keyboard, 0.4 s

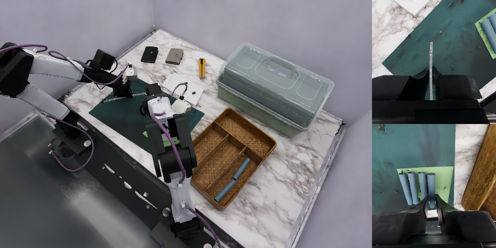R -79 789 441, 24 94 24, 73 -1 -69, 17. L -260 785 645, 70 70 17, 23 1 -97, 6. Camera 831, 0 85 52, 100 0 0

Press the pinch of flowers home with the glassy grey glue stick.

R> a2 f2 w3 x8 L> f2 x6
